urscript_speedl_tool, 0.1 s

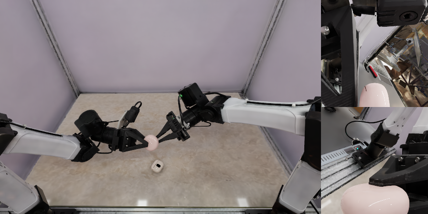R -18 430 322, -84 26 -48, -55 -46 70, 7. L -56 425 305, 95 -9 -31, -28 -69 -67, 20. Camera 674, -1 67 75, 100 2 0

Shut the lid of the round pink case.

speedl(in_tool([-0.046, -0.016, -0.072, 0.03, -0.11, 0.05]), a=5) # right
rq_move(224) # right
speedl(in_tool([-0.013, -0.037, -0.016, 0.09, -0.02, -0.13]), a=5) # left
rq_move(255) # left
